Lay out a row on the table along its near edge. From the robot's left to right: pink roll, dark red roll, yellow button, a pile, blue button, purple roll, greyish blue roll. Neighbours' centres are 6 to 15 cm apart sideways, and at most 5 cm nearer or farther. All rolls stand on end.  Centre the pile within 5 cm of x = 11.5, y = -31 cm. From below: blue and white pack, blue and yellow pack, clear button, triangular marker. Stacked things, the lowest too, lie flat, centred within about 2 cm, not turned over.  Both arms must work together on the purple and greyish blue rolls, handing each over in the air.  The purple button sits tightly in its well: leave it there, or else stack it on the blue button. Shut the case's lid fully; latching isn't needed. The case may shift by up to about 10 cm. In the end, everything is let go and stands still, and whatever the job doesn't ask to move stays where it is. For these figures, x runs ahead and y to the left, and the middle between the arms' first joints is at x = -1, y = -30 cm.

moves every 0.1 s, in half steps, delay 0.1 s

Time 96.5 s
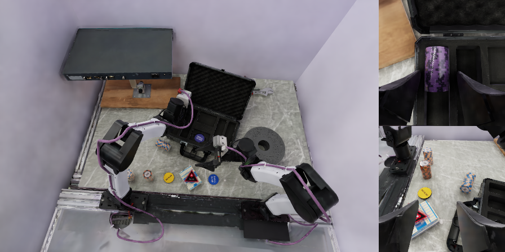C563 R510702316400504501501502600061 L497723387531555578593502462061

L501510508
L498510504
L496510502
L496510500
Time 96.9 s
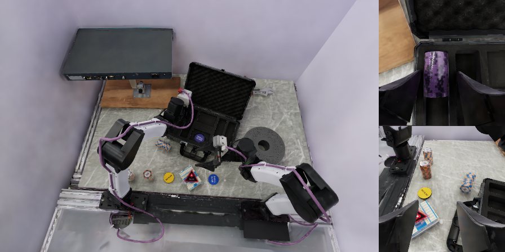C563 R510702316400504501501502600061 L497723388531554578592502462061

L496510500
L496510500
L496510500496498500464
L494510498496498500464
L494512494496498500473
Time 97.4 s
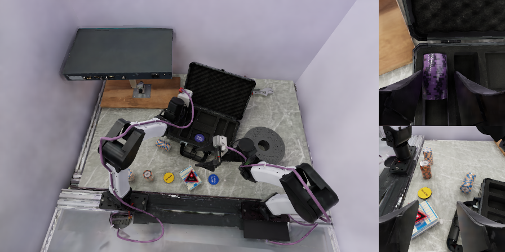C563 R510702316400504501501502600061 L497722389531553579593502462038

L497512492494500502487
L495512492496498502487
L495512492496498502487
L502476502502498498490
L507440512510498493490
L509420513512498493490
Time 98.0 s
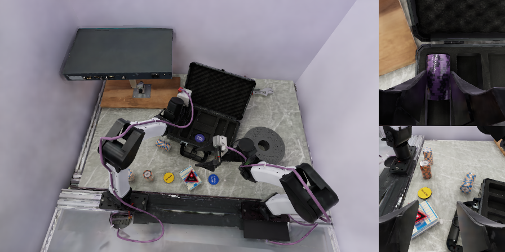C563 R510702316400504501501502600061 L497722389531553579593502462038

L509402513513500491490
L509388515515500491490
L509372517519500489490
L509366509523498486490
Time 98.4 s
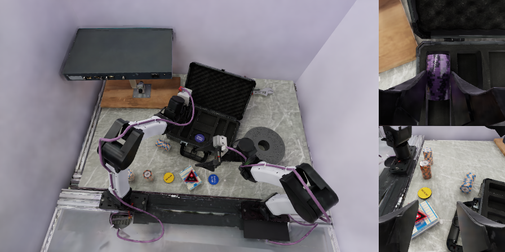C563 R510702316400504501501502600061 L497722387529559576593503462038

L508360503529498482490
L503358492533498479490
L498362480535498479490
L499378488533498481490
